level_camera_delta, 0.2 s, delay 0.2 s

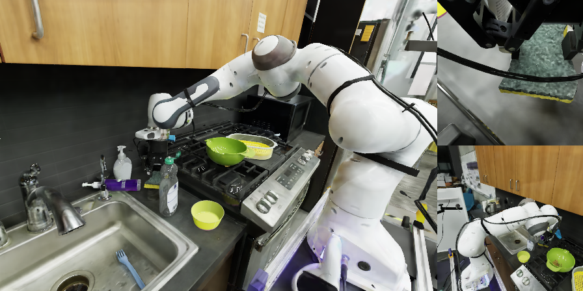R -204 497 760, 3 97 -24, -100 1 -9, 48. Camera 687, 4 39 92, 99 -11 0

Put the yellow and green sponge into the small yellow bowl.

R519487495500499497460
